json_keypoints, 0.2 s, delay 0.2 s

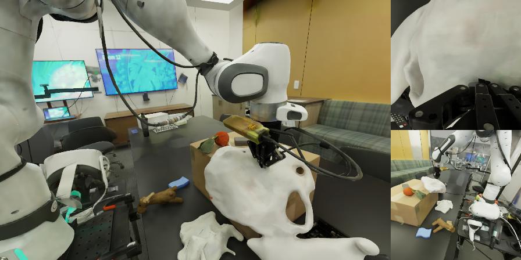R 619 -114 316, 5 6 -100, 1 100 6, 1. Camera 281 -444 596, 34 89 -30, 92 -37 -7
{"arm": {"points": [612.5, -121.7, 436.1, 618.4, -124.5, 315.8, 618.6, -104.0, 317.1]}}

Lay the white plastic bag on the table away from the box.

{"arm": {"points": [600.4, -157.7, 515.5, 606.4, -157.0, 395.3, 606.6, -137.1, 397.1]}}
